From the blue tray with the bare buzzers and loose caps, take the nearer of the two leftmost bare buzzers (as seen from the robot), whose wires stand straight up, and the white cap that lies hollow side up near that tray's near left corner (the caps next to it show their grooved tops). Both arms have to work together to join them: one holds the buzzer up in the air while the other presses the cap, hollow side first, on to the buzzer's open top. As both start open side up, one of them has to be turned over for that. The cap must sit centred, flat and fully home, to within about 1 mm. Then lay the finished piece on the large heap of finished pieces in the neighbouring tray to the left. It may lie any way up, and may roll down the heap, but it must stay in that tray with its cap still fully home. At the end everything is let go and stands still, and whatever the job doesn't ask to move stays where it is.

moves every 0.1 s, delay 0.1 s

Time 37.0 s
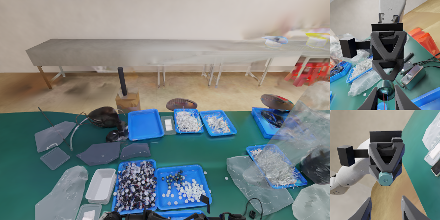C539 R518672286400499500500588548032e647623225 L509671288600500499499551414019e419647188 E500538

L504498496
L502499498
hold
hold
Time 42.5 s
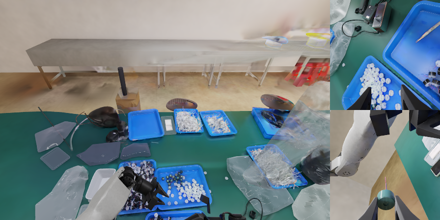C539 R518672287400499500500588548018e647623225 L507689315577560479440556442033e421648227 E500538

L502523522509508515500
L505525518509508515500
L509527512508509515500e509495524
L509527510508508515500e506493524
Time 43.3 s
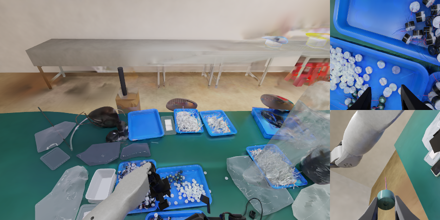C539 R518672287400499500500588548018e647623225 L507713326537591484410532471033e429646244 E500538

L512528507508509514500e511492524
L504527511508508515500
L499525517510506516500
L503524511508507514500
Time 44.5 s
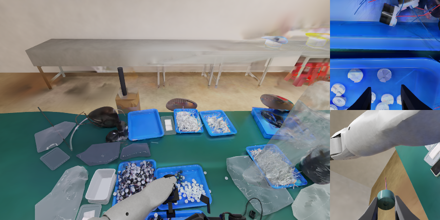C539 R518672287400499500500588548018e647623225 L511738330502600497400502493033e441643257 E500538

L501507501e501495508
L501505504
L499502506501500500500
L500500504
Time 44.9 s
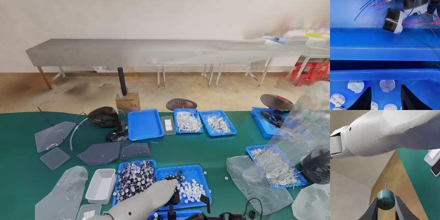C539 R518672287400499500500588548018e647623225 L511742329501600498400501493033e442643259 E500538

L501498502
hold
hold
L500501502
L500503504
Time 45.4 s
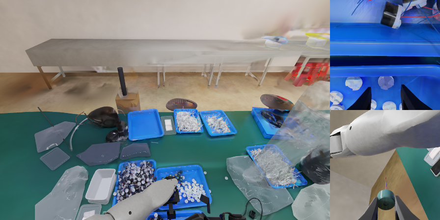C539 R518672287400499500500588548018e647623225 L511742330501600498400501493033e442642259 E500538

L500505503
L501506502
L501505500
L501505500
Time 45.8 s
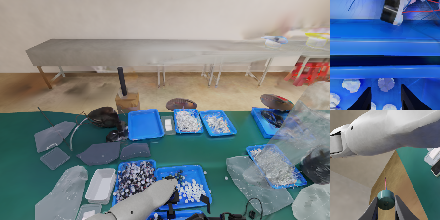C539 R518672287400499500500588548018e647623225 L511744331501600499400501493033e444642260 E500538

L501505500
L500506501e503496506
L500504500e501496506
L500500503
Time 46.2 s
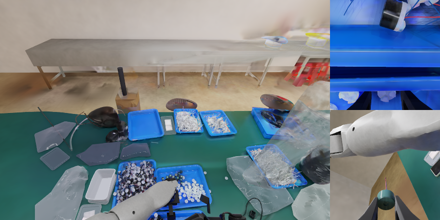C539 R518672287400499500500588548018e647623225 L511747330501600499400501494033e445642260 E500538

L499499502
L500499501
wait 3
L500499500500500500495
L500499500500500500495
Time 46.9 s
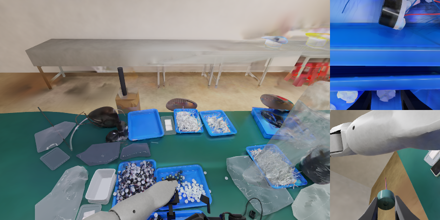C539 R518672287400499500500588548018e647623225 L511747331501600499400501494032e445642261 E500538

L500499500500500500490
L500499500500500500490
L500499500500500500490
L500499500500500500490
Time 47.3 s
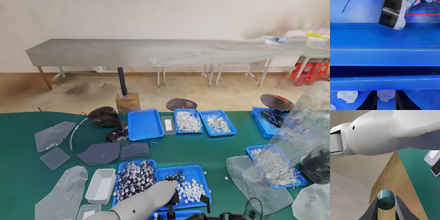C539 R518672287400499500500588548018e647623225 L511747331501600499400501494019e445642261 E500538

L500499500500500500491
L500499500500500500495
L500499500500500500495
L500499500500500500495
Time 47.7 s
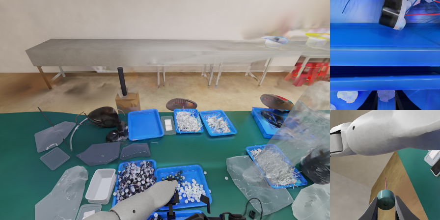C539 R518672287400499500500588548018e647623225 L511747331501600499400501494019e445642261 E500538

L500499500500500500505
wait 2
L500494500
L500489500
L499470499500499499500
L496454498499499498500
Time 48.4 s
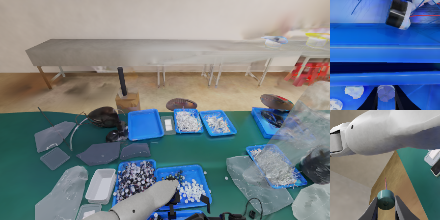C539 R518672287400499500500588548018e647623225 L513744330501600498400501493019e443641261 E500538

L493454498496496492500
L490464496493493487500
L488470494492491485500
L486475488491492486500e465492490
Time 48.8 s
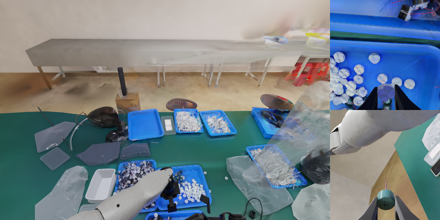C539 R518672287400499500500588548018e647623225 L513725332516598493402515485019e433640260 E500538

L486476485491493486500e465491490
L487472488492493485500
L485471491492492485500
L484473488492491485500
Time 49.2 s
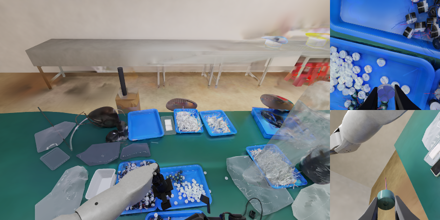C539 R518672287400499500500588548018e647623225 L509714327538591484410533472019e421637255 E500538

L484476485492492485500
L485476483491492485500
L484476484491492485500e469488484
L484474486492492485500e469486484
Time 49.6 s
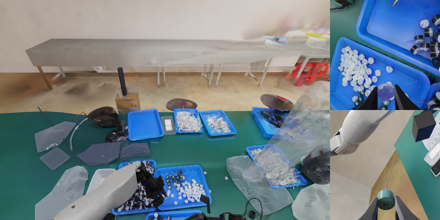C539 R518672287400499500500588548018e647623225 L505703323560578480424547456019e410635249 E500538

L483474485492493485500
L484473485492492485500
L487477480491492485500
L488479477491492485500
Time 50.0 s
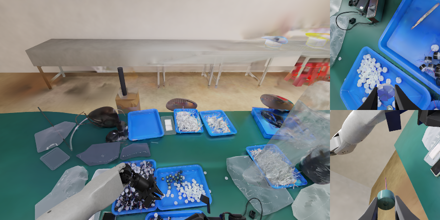C539 R518672287400499500500588548018e647623225 L500691319578559480442557442019e400631242 E500538

L490480474491492485500
L491481472491492485500
L493483470491493485500
L495486468491493485500
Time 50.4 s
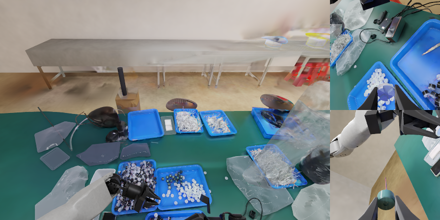C539 R518672287400499500500588548018e647623225 L498682310591538484463560429019e392628232 E500538

L498488466491492485500
L499489465491492485500
L502492464491493485500
L505493468492494486500
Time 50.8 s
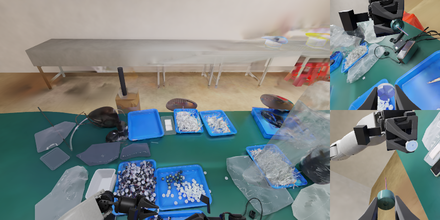C539 R518672287400499500500588548018e647623225 L497676299598515492485556419019e387626221 E500538

L505495478495495490500
L508496485497497495500
L511496490498499497500
L512494494
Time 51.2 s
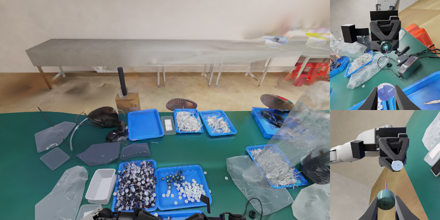C539 R518672287400499500500588548018e647623225 L499675290600503497496551414019e387626213 E500538

L511495495500499498500e508507491
L509496494e507507490
L508499492499499498500
L508501490
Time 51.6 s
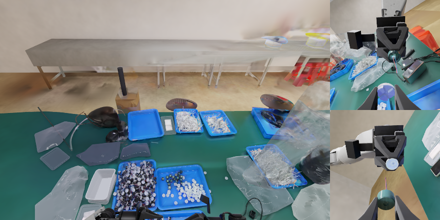C539 R518672287400499500500588548018e647623225 L502672291600501499499552414019e388628211 E500538

L508499492
L507497494499500499500
L505498496
L503500497
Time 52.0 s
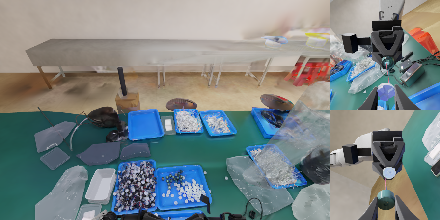C539 R518672287400499500500588548018e647623225 L505672288600500499499551414019e389629209 E500538

L501500498
hold
hold
hold
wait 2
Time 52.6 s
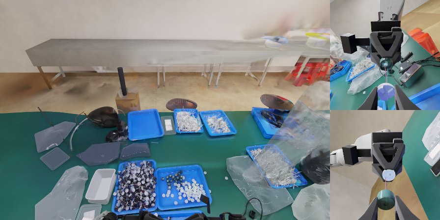C539 R518672287400499500500588548018e647623225 L505673288600500499499550414019e390630209 E500538

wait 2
L506497498
L511495496
L514495496
L514497497
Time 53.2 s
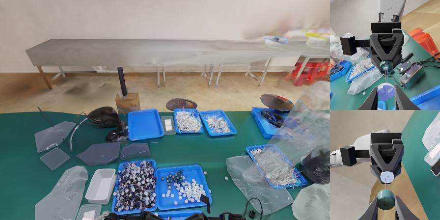C539 R518672287400499500500588548018e647623225 L507672287600499500500550413019e390630209 E500538

L511499500
L509499501
L508499501
L507499500
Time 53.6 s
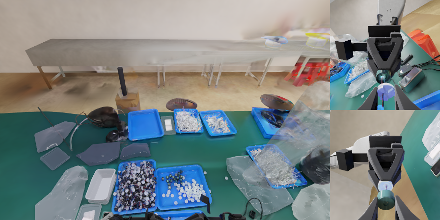C539 R518672287400499500500588548018e647623225 L511672286600499499500550413019e392632209 E500538

L508499500
L507498501e507505497
L505498501e506504497
L502498500
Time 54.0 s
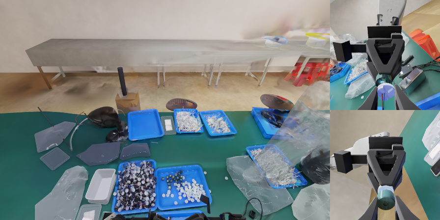C539 R518672287400499500500588548018e647623225 L514672287600499500500550413019e394633209 E500538

hold
hold
hold
hold
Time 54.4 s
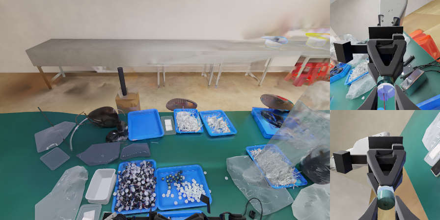C539 R518672287400499500500587548018e647622225 L515672287600499500501550413019e395634208 E500538

L502499500
L504499500
L505499500
L506499500
L507499500
L507498500
L507498500
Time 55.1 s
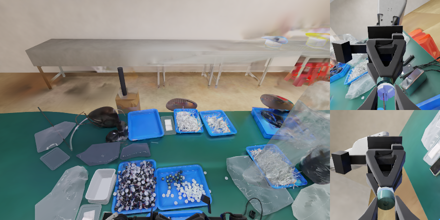C539 R519672287400500501500588548018e647622225 L516672287600500500500550413019e396635208 E500538

L507498500
L508498499
L508499499
R499498500 L509498498
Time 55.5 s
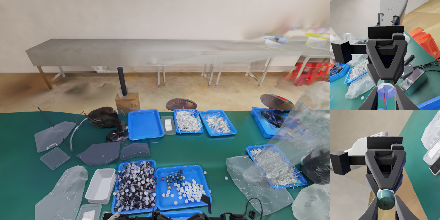C539 R519672287400500500500588548018e647622225 L517672287600500500500550413019e397636208 E500538

R498498499 L510498498
R497497499 L511497498
R497497499 L512497497
R496496499 L500500500500500500500
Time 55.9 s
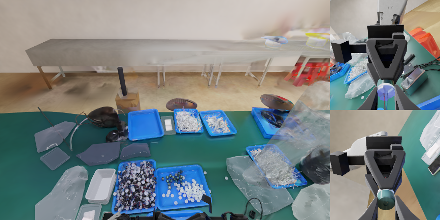C539 R520673287400501501501588548018e648622225 L518673288600501501500550413019e398636208 E500538

R495496498 L500500500
R495496498
R496496498 L502499499
R496496498 L502499499
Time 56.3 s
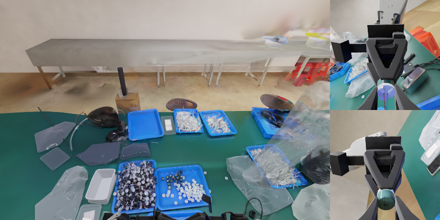C539 R520673288400501501502587548018e648622225 L518673288600501501500550413019e398636208 E500538

R496496498 L503499499
R497496498500499501520 L503499499
R497496498500499501520 L503499499
R498497498500499501514 L502499499
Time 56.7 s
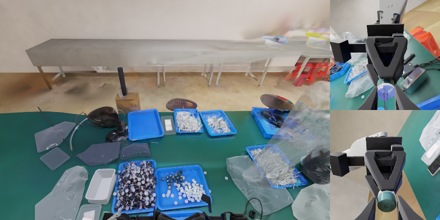C539 R519672287400500501501587549029e647622225 L518673287600501500500550413019e398636208 E500538

R502501501 L500499501
R504501502 L499499502
R503501502 L499498502
R502501501
L485501506500499503500
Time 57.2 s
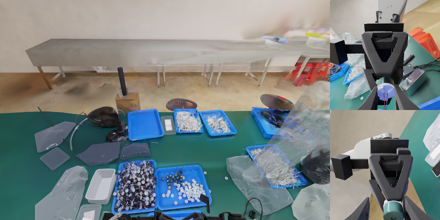C539 R517671287400499500499587549037e647623226 L519673287600500500500550413019e398636209 E500538

L472503512499498507500
L469503513499497507500
L468504520499496511500
L471506523498495515500
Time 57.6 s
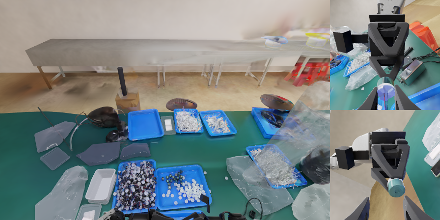C539 R518672287400499500499587549037e647623226 L511674291600508502498549413019e393633209 E500538

L480503517498497512500
L480500520499497511500
L477505523498496514500
L482503519499496512500
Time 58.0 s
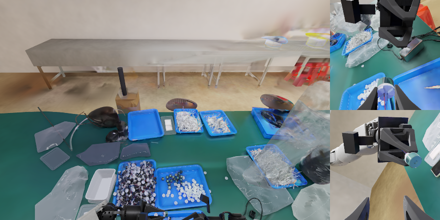C539 R518672287400499500499587549037e647623226 L502677299596526507495545411019e388628212 E500538

L480501522500496512500
L479504524498496514500
L483504519499497512500
L482502523499497512500
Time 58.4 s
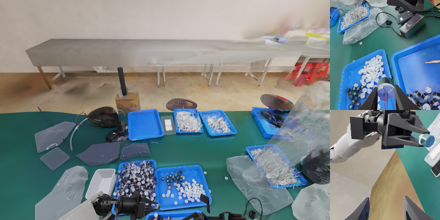C539 R518672287400499500499587549037e647623226 L495680307590543511492542409019e385625216 E500538

L478504525498496514500
L482503520499497511500e500498508
L481501524500496512500e501499509
L478506525498495515500
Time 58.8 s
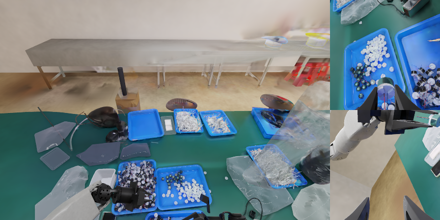C539 R518672287400499500499587549037e647623226 L488680316580558515489539409019e384623221 E500538

L485507517498497511500
L484502522499496510500
L479505526498495514500
L483504521499496512500
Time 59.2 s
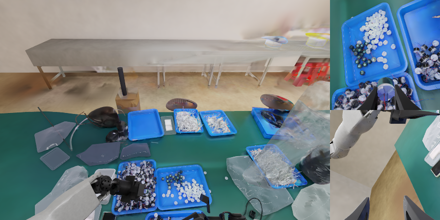C539 R518672287400499500499587549037e647623226 L480684323568572517488534407019e385623225 E500538

L484501524499497511500
L480505525498496514500
L484507519498496511500
L485503524499496511500
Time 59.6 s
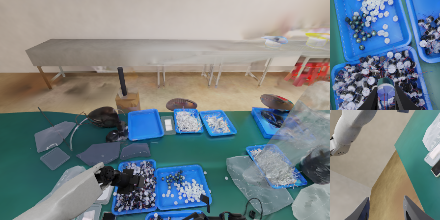C539 R518672287400499500499587549037e647623226 L472687332553583518487529405019e386622232 E500538

L482509526498496514500
L486508523499496512500
L491506525499496510500
L488513525498496514500
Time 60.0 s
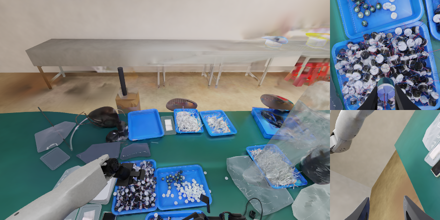C539 R518672287400499500499587549037e647623226 L466690340537591519487525404019e390623239 E500538

L490514521499496512500
L496512522499496510500
L495514522498496511500
L492516521498496512500
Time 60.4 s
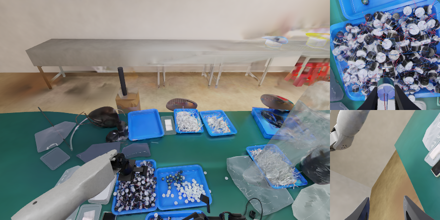C539 R518672287400499500499587549037e647623226 L462697348520596518488520403019e395624247 E500538

L501511517500498506500
L501510514500499504500
L500512510499499503500
L499510507499499503500
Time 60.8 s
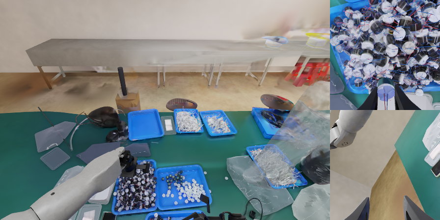C539 R518672287400499500499587549037e647623226 L460702354510598517490518402019e401626253 E500538

L501507506
L500505506500499502500
L499506505
L500506505
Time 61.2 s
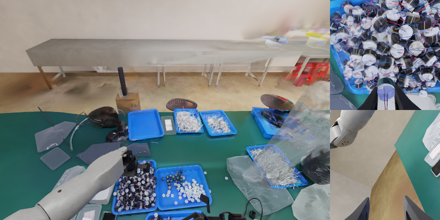C539 R518672287400499500499587549037e647623226 L460705357507598517490517402019e404627256 E500538

L500506504500500502500
L501504503
L502501502
hold
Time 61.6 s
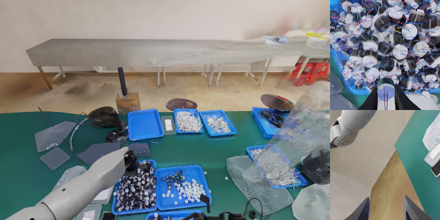C539 R518672287400499500499587549037e647623226 L460707358505599516490517402019e406627257 E500538

hold
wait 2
L499503500
L499505500
L500506499
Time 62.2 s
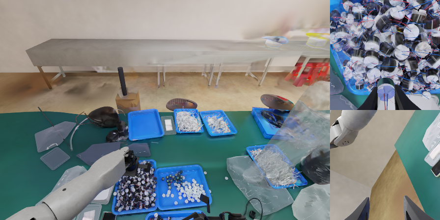C539 R518672287400499500499587549037e647623226 L460708358505598517490517402019e406627257 E500538

L501506499
L502507499
L501506499
L501505499
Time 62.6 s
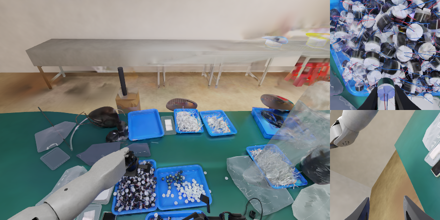C539 R518672287400499500499587549037e647623226 L460710359505598517490518402019e407628257 E500538

L501506499
L500507499
L501507498
L501508497
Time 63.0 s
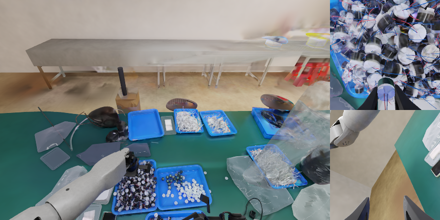C539 R518672287400499500499587549037e647623226 L460712359505598517491518402019e408628258 E500538

L501508497
L501508497
L501508498
L501508498
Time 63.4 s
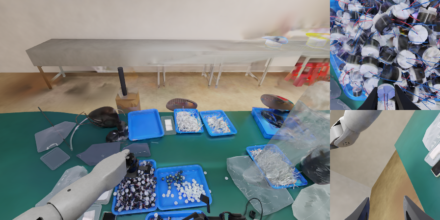C539 R518672287400499500499587549037e647623226 L460714359505598518491518402019e409629258 E500538

L501508497
L502508497
L501509496
L500500500
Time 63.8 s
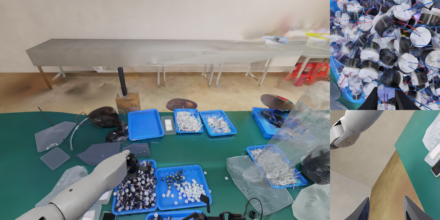C539 R518672287400499500499587549037e647623226 L460716360505598518491518402019e410630258 E500538

L500500500
hold
L500502499
L500502499500500500515
